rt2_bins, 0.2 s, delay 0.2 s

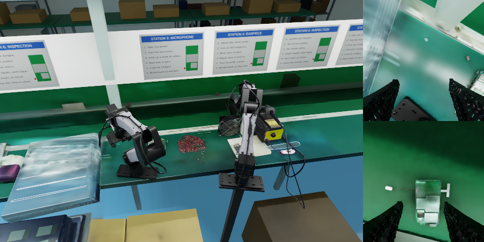R 534 -274 6, 23 16 -96, 50 -87 -2, 67. L 117 364 87, 26 23 -94, 67 -74 0, 79. Camera -668 -41 902, 77 9 -63, 11 -99 0

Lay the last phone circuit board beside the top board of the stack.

0 128 129 128 128 128 128 71 128 128 128 128 128 128 39
